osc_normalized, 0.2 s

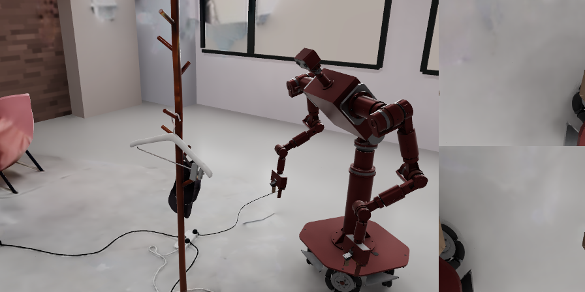R 325 -399 421, 12 2 -99, 0 -100 -2, 74. L 320 413 418, 12 2 -99, -3 -100 -3, 74. Base. Camera 1380 1709 1600, -28 -90 -34, -95 30 0

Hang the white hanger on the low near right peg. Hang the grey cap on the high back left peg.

[0.000, 0.000, 0.000, 0.000, 0.000, 0.000, -1.00, 0.008, 0.001, 0.001, 0.000, 0.000, 0.000, -1.00, 0.000, 0.000, 0.000]
